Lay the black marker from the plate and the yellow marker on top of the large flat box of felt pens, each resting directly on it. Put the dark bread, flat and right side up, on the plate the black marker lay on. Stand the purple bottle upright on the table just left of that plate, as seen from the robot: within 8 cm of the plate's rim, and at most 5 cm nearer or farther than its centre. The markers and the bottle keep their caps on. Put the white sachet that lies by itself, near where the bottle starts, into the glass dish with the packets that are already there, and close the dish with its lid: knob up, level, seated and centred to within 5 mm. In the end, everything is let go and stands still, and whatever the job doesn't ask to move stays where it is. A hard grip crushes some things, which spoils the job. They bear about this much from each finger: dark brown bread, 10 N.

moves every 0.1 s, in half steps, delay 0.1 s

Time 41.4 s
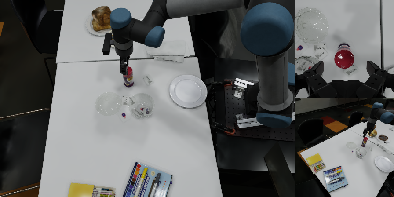C563 R477728408500600500508500600085

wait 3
R499512499
R499524499
R499534499
R500536497
R499538496
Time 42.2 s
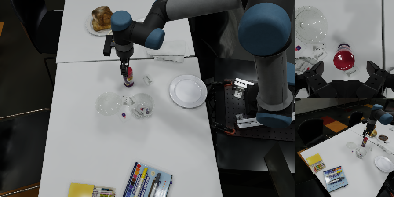C563 R477733408500600500509500600085

R499530496
R499532496
R500532497
R500540497
R499540499
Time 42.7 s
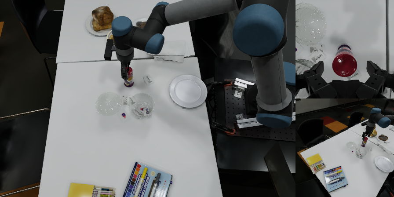C563 R477739408500600500509500600085

R499540499
R499540499
R500540497
R500532497
R500524497
